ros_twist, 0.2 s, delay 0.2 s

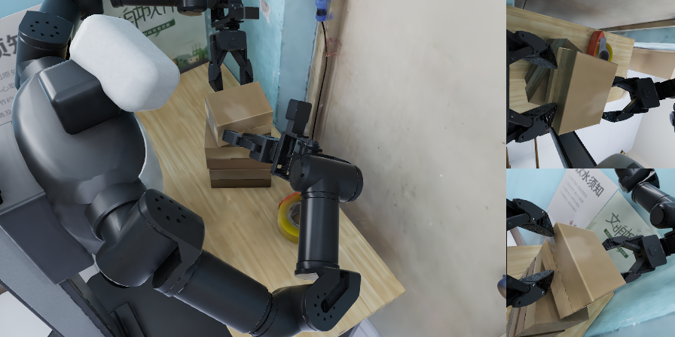R 339 80 256, -16 89 -42, 79 -13 -59, 61. L 401 187 264, -33 -66 -67, -93 12 34, 61. Camera -31 -591 1217, 30 48 -82, 84 -54 0

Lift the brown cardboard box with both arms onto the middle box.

right_twist: {linear: {x: -0.004, y: -0.001, z: -0.017}, angular: {x: 0.00, y: 0.00, z: 0.00}}
right_gripper: {position: 0.060}
left_twist: {linear: {x: -0.005, y: 0.002, z: -0.015}, angular: {x: 0.00, y: 0.00, z: 0.00}}
left_gripper: {position: 0.060}
